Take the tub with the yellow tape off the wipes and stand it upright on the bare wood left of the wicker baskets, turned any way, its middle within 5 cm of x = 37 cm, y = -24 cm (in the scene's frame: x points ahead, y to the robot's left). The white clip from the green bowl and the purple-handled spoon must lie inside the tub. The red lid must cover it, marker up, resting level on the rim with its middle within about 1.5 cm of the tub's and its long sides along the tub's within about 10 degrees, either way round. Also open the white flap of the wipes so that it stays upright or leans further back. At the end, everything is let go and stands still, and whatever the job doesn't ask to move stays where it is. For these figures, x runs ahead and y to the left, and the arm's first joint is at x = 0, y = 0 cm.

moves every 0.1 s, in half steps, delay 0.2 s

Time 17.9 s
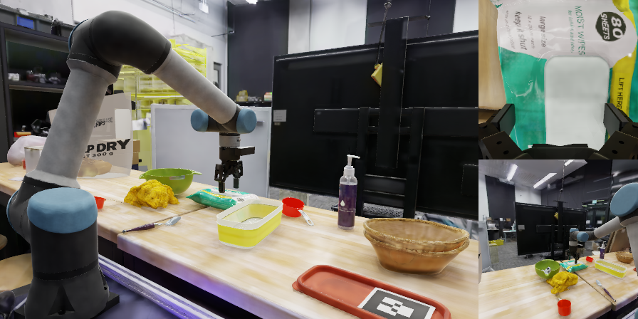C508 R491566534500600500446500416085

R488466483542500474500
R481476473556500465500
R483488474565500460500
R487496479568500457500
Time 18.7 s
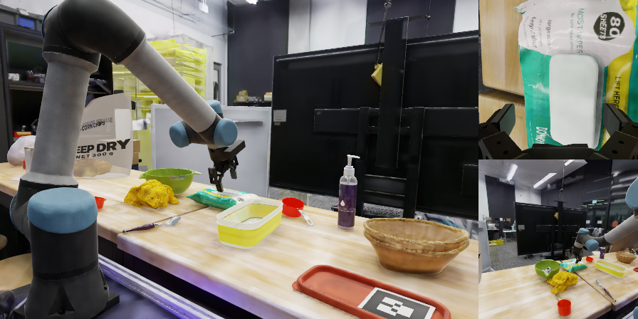C508 R489561532521592533450539423085

R498498494
R499498496
hold
hold
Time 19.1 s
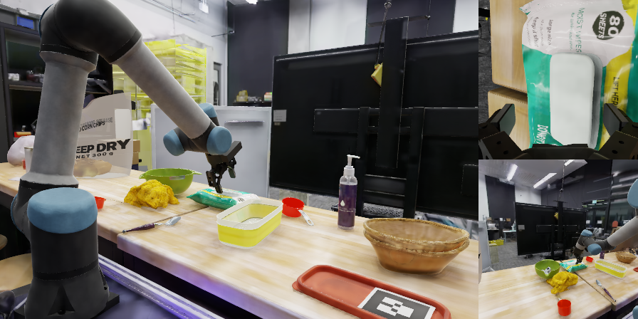C508 R489561531525588539453547425085

hold
hold
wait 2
R508500512
R516500524501498502500
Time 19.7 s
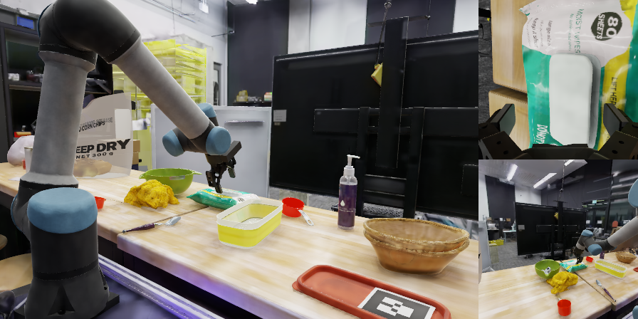C508 R489561531526588539453547426085

R521500533
R523500539
R520488536
R517474532
